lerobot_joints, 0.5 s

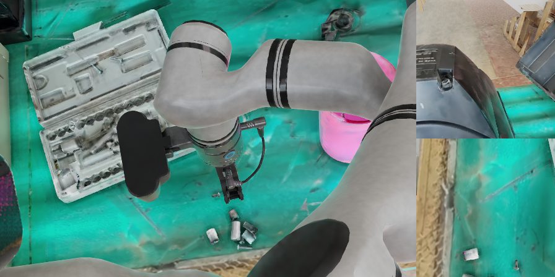R joints 46 92 -141 -99 -123 -82 156, 254 -156 42, 1 0 -100, 100 9 1, 13. L joints -52 -110 54 111 163 105 -179, 524 219 368, 81 -13 -57, -16 -99 0, 62. Camera -31 -198 850, 40 8 -91, -11 -99 -13
{"right_j1.pos": 45.9, "right_j2.pos": 91.7, "right_j3.pos": -140.6, "right_j4.pos": -98.8, "right_j5.pos": -123.1, "right_j6.pos": -81.8, "right_j7.pos": 155.5, "right_grip.pos": 20, "left_j1.pos": -52.3, "left_j2.pos": -110.1, "left_j3.pos": 54.4, "left_j4.pos": 111.2, "left_j5.pos": 162.6, "left_j6.pos": 105.3, "left_j7.pos": -178.6, "left_grip.pos": 100}

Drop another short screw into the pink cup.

{"right_j1.pos": 47.8, "right_j2.pos": 95.5, "right_j3.pos": -141.4, "right_j4.pos": -96.8, "right_j5.pos": -124.3, "right_j6.pos": -82.3, "right_j7.pos": 157.6, "right_grip.pos": 20, "left_j1.pos": -52.3, "left_j2.pos": -110.1, "left_j3.pos": 54.4, "left_j4.pos": 111.2, "left_j5.pos": 162.6, "left_j6.pos": 105.3, "left_j7.pos": -178.6, "left_grip.pos": 100}
